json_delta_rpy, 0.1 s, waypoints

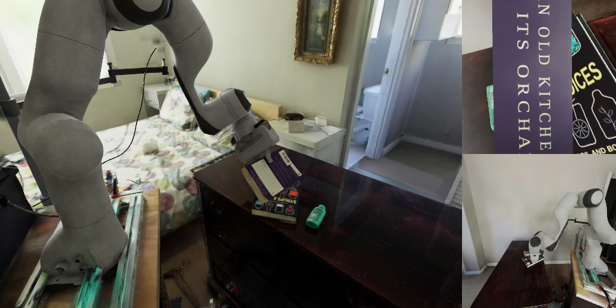R 522 162 134, 31 -59 -75, -35 66 -67, 25. Camera 246 -538 557, 19 87 -46, 97 -24 -5

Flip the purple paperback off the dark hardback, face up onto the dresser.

{"arm": {"position": {"x": 0.8, "y": -0.6, "z": 2.1}, "rotation": {"roll": -0.1, "pitch": 0.1, "yaw": -0.4}, "grip": 0.26}}
